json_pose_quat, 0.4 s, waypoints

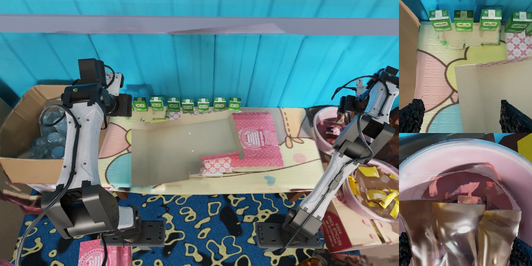R 452 -574 104, 27 -11 -96, -29 -96 3, 78. L 338 306 264, 57 0 -82, 0 -100 0, 64. Camera -147 49 854, 55 -1 -83, 1 -100 1
{"right": {"position": [0.452, -0.574, 0.104], "rotation": [0.035, 0.979, -0.144, 0.143], "gripper": 0.078}, "left": {"position": [0.338, 0.306, 0.264], "rotation": [0.002, -0.954, 0.000, -0.300], "gripper": 0.064}}

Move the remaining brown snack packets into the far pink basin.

{"right": {"position": [0.458, -0.581, 0.041], "rotation": [0.044, 0.980, -0.168, 0.100], "gripper": 0.077}}
